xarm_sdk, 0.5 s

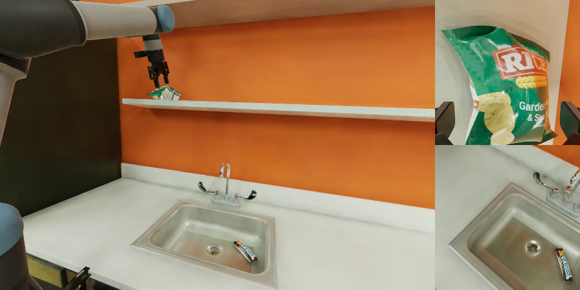R 665 91 592, 41 1 -91, 91 7 41, 85. Camera -128 -468 456, 94 30 -17, 31 -95 5
arm.set_servo_cartesian([665.3, 90.9, 591.9, 155.9, 1.3, 93.6])
arm.set_gripper_position(848)

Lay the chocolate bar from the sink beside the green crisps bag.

arm.set_servo_cartesian([652.9, 90.4, 607.7, 150.8, 1.4, 93.5])
arm.set_gripper_position(500)
